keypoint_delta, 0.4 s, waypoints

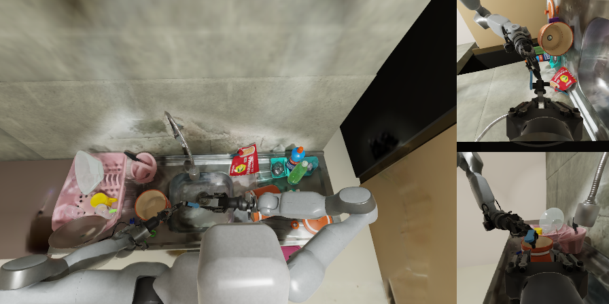R -111 1048 290, -98 19 6, 7 4 100, 43. L -208 1036 279, 79 5 61, -15 98 11, 13. Camera 1378, 1 88 47, 100 -1 0

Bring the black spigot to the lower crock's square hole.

R486500497502503506501500497 L518519493478486524470511532
